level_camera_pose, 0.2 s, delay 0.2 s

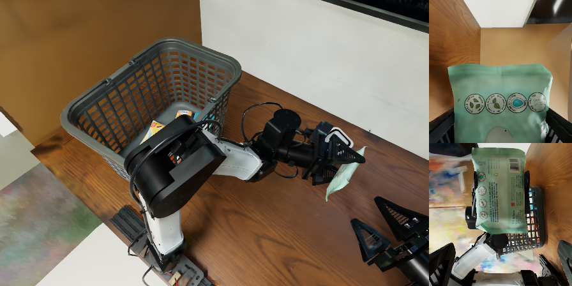R 302 490 186, -48 3 88, -2 100 -5, 98. L 299 492 294, 96 6 -28, 5 -100 -1, 69. Camera 727, 0 80 59, 100 0 0
R576622297452503588498600495098 L575623324596506472505400499069

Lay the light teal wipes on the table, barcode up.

R575619297450501587499600498098 L574620320594502467503400502059
